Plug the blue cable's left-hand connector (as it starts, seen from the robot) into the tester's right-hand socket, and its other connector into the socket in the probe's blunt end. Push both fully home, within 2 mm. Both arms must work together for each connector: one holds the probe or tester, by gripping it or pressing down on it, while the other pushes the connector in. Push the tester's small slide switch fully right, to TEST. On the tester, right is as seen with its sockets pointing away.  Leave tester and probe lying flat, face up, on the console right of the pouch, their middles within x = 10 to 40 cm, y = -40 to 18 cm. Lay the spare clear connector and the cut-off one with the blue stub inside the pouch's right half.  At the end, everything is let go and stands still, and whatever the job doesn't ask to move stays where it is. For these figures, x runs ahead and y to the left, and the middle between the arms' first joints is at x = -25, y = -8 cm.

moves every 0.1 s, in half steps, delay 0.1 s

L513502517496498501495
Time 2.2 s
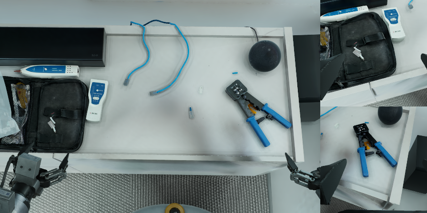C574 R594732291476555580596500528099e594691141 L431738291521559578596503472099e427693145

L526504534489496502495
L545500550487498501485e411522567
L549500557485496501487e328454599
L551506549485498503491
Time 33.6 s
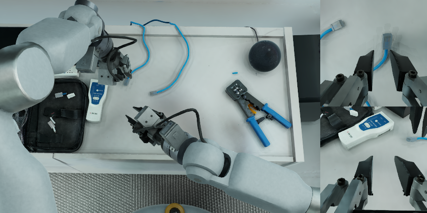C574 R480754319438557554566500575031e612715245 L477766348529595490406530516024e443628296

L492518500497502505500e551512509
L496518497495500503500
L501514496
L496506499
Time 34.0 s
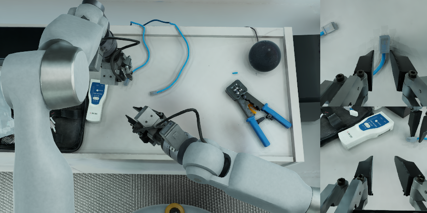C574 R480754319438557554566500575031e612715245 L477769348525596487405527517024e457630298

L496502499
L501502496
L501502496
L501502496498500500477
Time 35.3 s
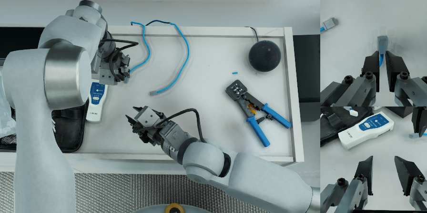C574 R480754319438557554566500575031e612715245 L476767350526596493405527518012e458626297

L507500495
L507500497
hold
hold
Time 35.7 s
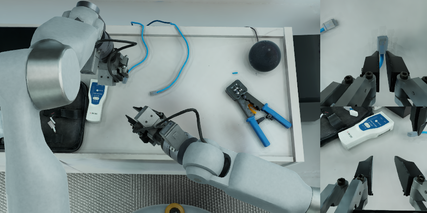C574 R480754319438557554566500575031e611715245 L476766349526596493405527517012e454625297

hold
R478504499500496500495 L498500502504500503490
R455508499500494500495 L495502503505498507490
R433512496498492500480 L495500505506498509490e476490495
R427516497498492498482e450498553 L489498506508498510490e465490493
R425514499500492500488e451492559 L494496507509498508490
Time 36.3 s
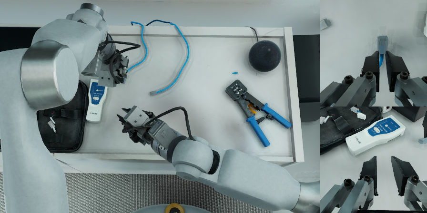C574 R471756318436557551563501578017e605716249 L474767350520598496404521517011e452624296

R455508501 L502498502505498505490
R457516499500496498500 L497498504507498507490e478494496
R443522500500494498500e453494537 L486500507511498515490e473492494
R441518498498494500500e457488542 L494498507510498510490
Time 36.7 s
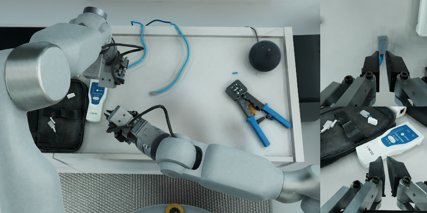C574 R460758319434557549560500580009e598716257 L472767351513599502402513517011e449622295

R469526504 L495498505510498512490
R478530506 L484498509513496517490e489494496
R490528498 L482500509514498519490e478498496
R499520496e503486517 L484500507514496519490
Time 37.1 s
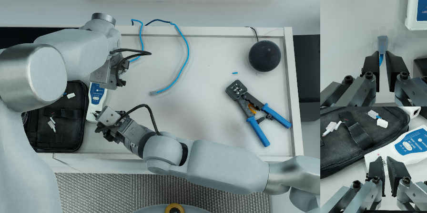C574 R453763320434557548559500581009e592714262 L469767353502599511401500516011e448620295

R504518493e508482520 L487502505514496519490
R507514497 L482500507514498519490e485508501
R507516495 L467504501509498514490e455518499
R507520495 L470508496505498507490
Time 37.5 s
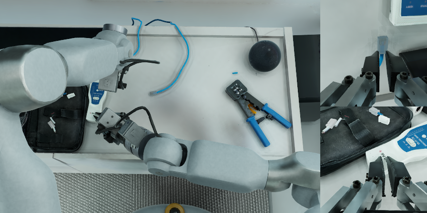C574 R453764319433557548558500581009e592713265 L464767355487597521402484513011e446620294

R507520495 L478506498
R509526494e506488511 L480504498e458516495
R512528492e508488512 L474506499e446520493
R514530493 L483506494
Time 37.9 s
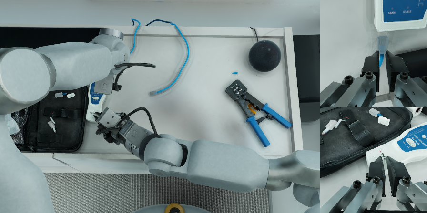C574 R453764319432555549559500581009e592712265 L459768355484596523403481512011e440623294

R516534491
R516538491
R518542490497500495500 Le478510498
R521546488497500493500 Le474514497
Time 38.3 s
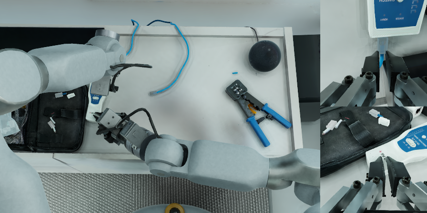C574 R453764319432554549558500581008e593711266 L458768354485596523402481512011e436624293

R521548488495500493500e506496501
R523550488493500493500e505496503
R525556487494500491500
R525556487494500491500
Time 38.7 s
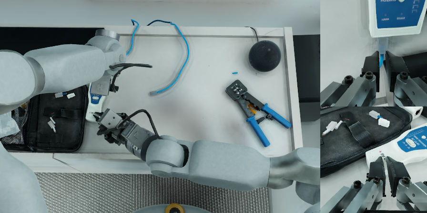C574 R453764319431553549558500581008e593710267 L458768354485596522402482512011e434626293

R525556487494500491500
R525556487494500491500 Le486510497
R526556485492500488500 Le488508498
R526556485492500488500
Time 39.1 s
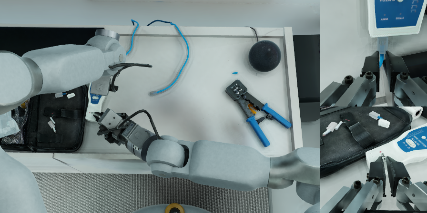C574 R453764319430552549558500581008e593710267 L458768354485596523402482512011e433626293

R526554485492500488500
R526554485492500488500
R526556485492500488500
R526556485492500488500
R526554485492500488500
R526554485492500488500
R526556485492500488500 L500500498502500498490
R526556485492500488500 L501498496
R526554485492500488500 L500498492
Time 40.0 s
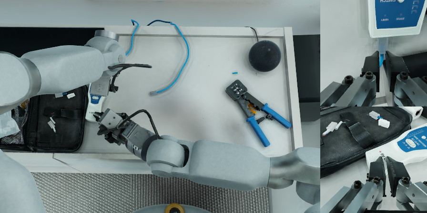C574 R453764319430552549558500581008e593710267 L458768354485596523402482512011e432627293

R526554485492500488500 L499498496
R526554485492500488500 L497498495
R526556485494502489500 L495498497e483502494
R526556485494502489500 L495498497e483504494
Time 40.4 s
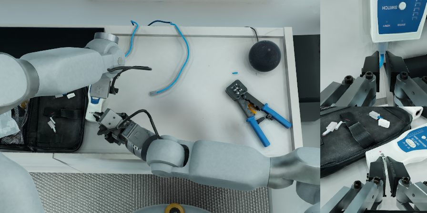C574 R453764319430552549558500581008e593710267 L458768353486596523402482512011e431626292

R526554485492500488500 L497502493
R526554485492500488500 L502502488
R526554485492500488500 L501502486
R526554485492500490500 L502502480
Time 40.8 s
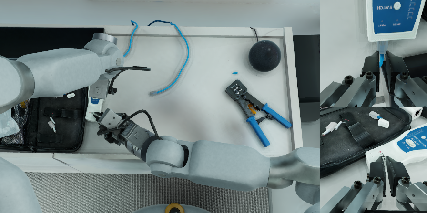C574 R453764320431552550558500581008e593710267 L457768353485596525402482511011e429627291

R526556485492500490500 L501504476
R527556487492500488500 L500500500500500500490
R529556490494502489500 L500500500
R529556490494502489500
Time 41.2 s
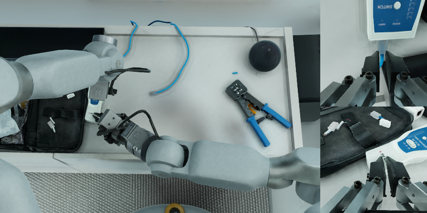C574 R452764319430552549558501582008e593710267 L457767352485596525402482511011e428626291

R529554490494502489500
R529554490494502489500
R529556490494502489500 L504504499498502498490
R529556490494502489500 L508506502497506495490
R529554490492502488500 L505506503499504496490
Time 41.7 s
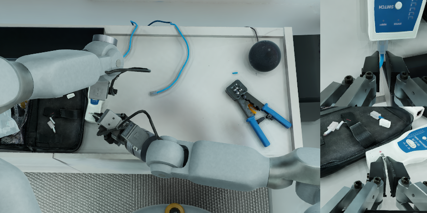C574 R452764319430552549558501582007e593710267 L458767352487596524402483513011e428626291

R529554490492502488500 L500502508
R529556490494502489500 L501502513
R529556490494500489500 L502500511
R529554490494500489500 L503500505
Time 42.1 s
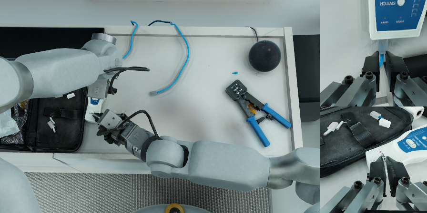C574 R452764319430552549558501582007e593710267 L458768353488596524402484514011e428627291

R529554490492502488500
R529556490492502488500
R529554490494502489500
R529554490494500489500
R529556490494500489500
R529556490492502488500
R529554490492502488500
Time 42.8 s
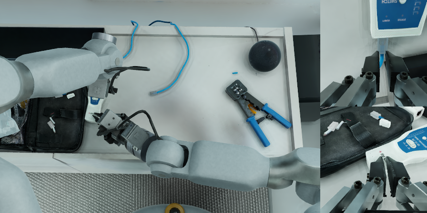C574 R452764319430552549558501582007e593710267 L458768353488596524402484514011e428627291

R529554490492502488500 L498498500498502500490
R529554490494502489500 L499498496
R529554490494502489500 L497498495
R529556490494500489500 L497498493
R529556490494500489500 L493498493
